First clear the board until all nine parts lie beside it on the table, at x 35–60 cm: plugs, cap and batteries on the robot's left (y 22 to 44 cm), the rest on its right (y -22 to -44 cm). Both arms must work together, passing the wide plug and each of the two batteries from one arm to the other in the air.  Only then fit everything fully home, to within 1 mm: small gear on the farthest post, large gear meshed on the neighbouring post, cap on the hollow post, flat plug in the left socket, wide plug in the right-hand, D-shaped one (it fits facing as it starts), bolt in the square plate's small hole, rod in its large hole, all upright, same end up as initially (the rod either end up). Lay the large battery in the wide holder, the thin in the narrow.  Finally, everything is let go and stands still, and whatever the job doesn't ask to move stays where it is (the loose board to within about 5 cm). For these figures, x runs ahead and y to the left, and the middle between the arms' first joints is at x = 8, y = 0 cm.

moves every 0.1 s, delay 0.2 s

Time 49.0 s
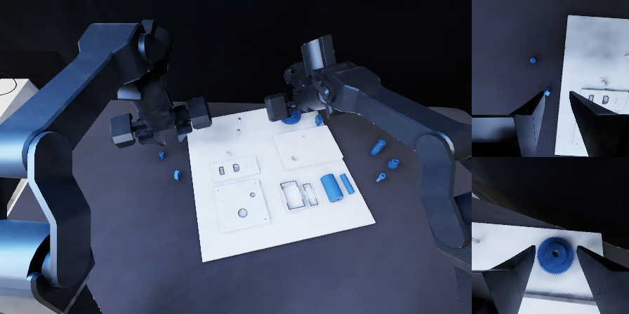C558 R532625367482578560596500528053 L459609327496599512596500527032

R501504500
hold
hold
hold
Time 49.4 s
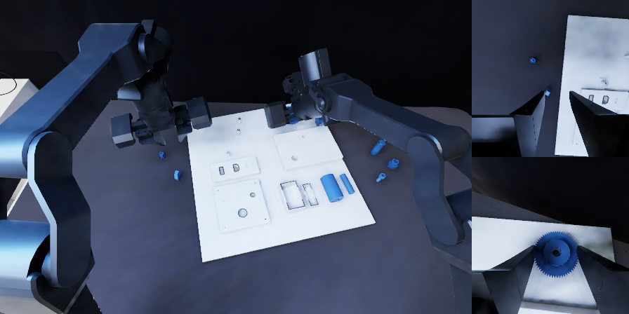C558 R532630367482578560596500528053 L459609327496599512596500527032

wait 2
R501500501500500499469
R500500500500500500469
R500499500500500500483
R501500500500500500493
R499499500500499500493
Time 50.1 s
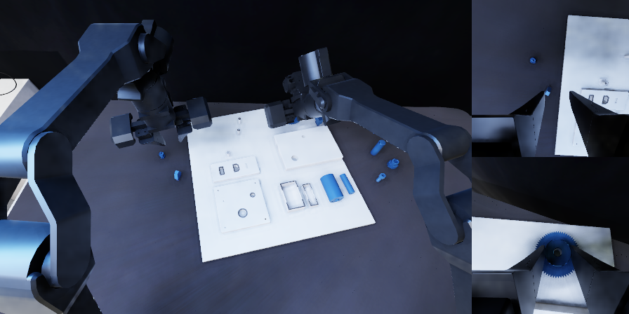C558 R533630367483578560596500528029 L459609327496599512596500527032

R500501500500500500493
R500488500
R500476499
R505474493500492499490
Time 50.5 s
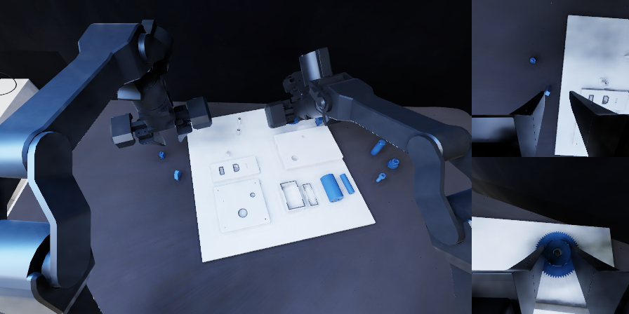C558 R533630367483578560596500528029 L459609327496599512596500527032

R510478487500484499490
R508489490500487500490
R503496497500495500504
hold
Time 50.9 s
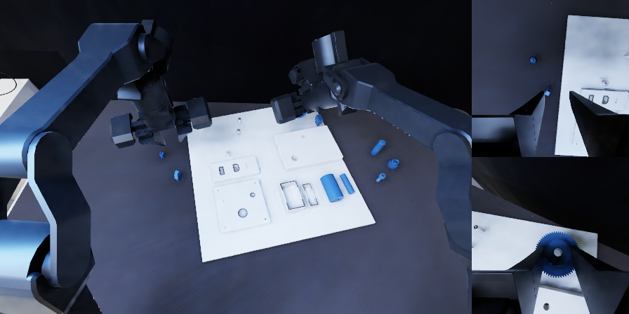C558 R535620364474578557591499542029 L459609327496599512596500527032

hold
R500501500500500500490
hold
hold
